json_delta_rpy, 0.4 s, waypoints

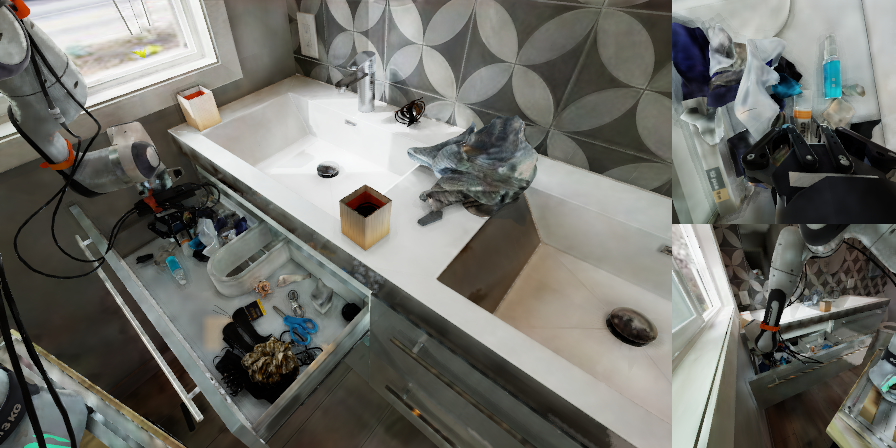R 470 234 -241, -14 -25 -96, -87 49 0, 32. Camera 118 -495 448, 61 36 -71, 46 -89 -6

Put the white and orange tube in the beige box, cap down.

{"arm": {"position": {"x": -4.7, "y": -0.3, "z": 5.3}, "rotation": {"roll": -1.5, "pitch": 1.1, "yaw": -2.1}, "grip": 0.00}}
